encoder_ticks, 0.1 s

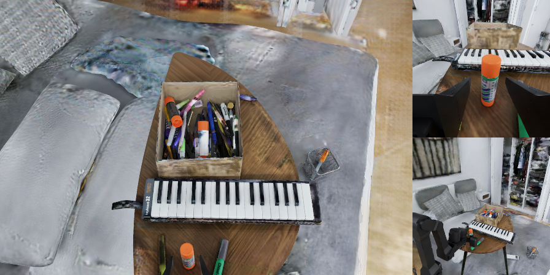R joints 11 95 8 71 0 0, 338 64 69, 94 18 -29, 18 -98 0, 52. Camera 152 -6 802, 55 8 -83, 13 -99 -1
2169,3132,2135,2851,2048,2048,52

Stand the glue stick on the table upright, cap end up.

2177,2847,2157,2542,2057,2049,52
